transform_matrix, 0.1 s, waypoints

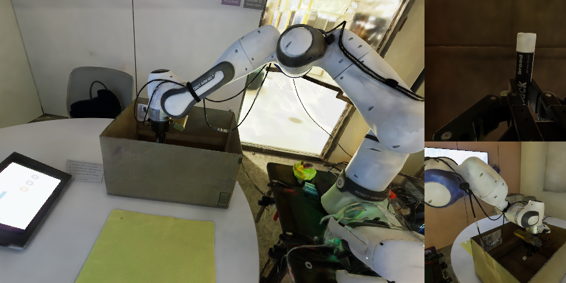R 688 -184 96, -3 4 -100, -8 100 4, 17. Camera 467 527 628, 1 -86 -52, -98 -10 15
matrix: -0.996 -0.084 -0.030 0.688 -0.085 0.996 0.037 -0.184 0.026 0.040 -0.999 0.096; gripper: 0.017

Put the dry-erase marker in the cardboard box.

matrix: -0.996 -0.094 -0.002 0.706 -0.094 0.996 -0.003 -0.197 0.002 -0.002 -1.000 0.068; gripper: 0.005
